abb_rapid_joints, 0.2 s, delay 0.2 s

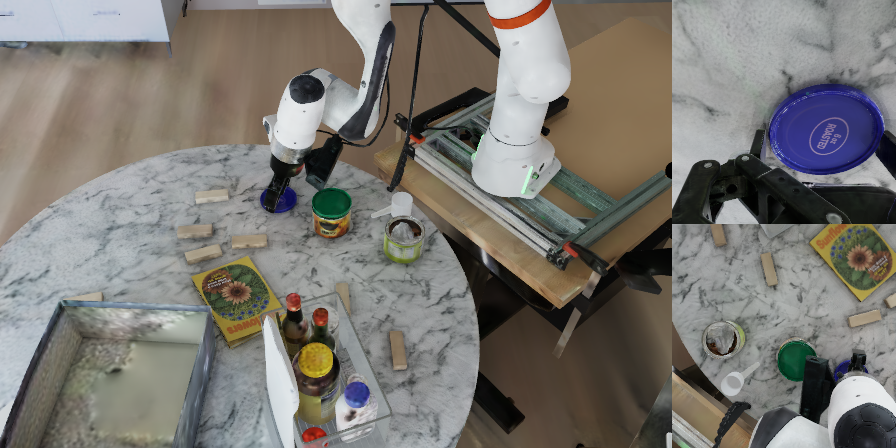R joints -41 28 3 -133 -60 171 76, 449 -288 4, 12 -23 -97, 83 56 -3, 89. Camera 984 607 1018, -42 -54 -73, -78 62 0
MoveAbsJ [-41.0,28.0,3.5,-133.3,-60.0,170.9,76.4], vmax, fine, tool0;
g_MoveTo 88.6;

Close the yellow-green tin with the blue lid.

MoveAbsJ [-41.0,28.3,2.8,-133.5,-61.8,173.3,78.1], vmax, fine, tool0;
